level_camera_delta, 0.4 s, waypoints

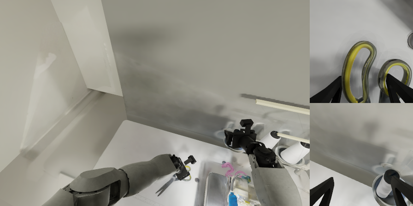R 381 654 442, -5 45 89, 100 -1 6, 79. L 147 957 366, 36 92 16, 41 0 -91, 60. Base. Camera 975, -2 71 71, 100 2 0

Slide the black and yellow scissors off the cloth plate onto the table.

R574579486501503500494 L458494486503529500496 B500500500
